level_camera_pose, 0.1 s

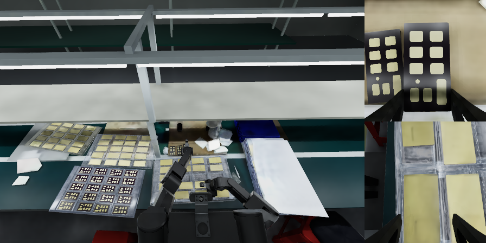R 154 1160 405, -52 85 2, 0 -2 100, 60. L 31 1214 764, -2 88 48, 100 2 2, 53. Camera 1256, 0 73 68, 100 1 0
R538790351448585502500498600060 L508804441498588548600502502053

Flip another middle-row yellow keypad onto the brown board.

R539793350450586500500500600059 L507804441498588547600500503046
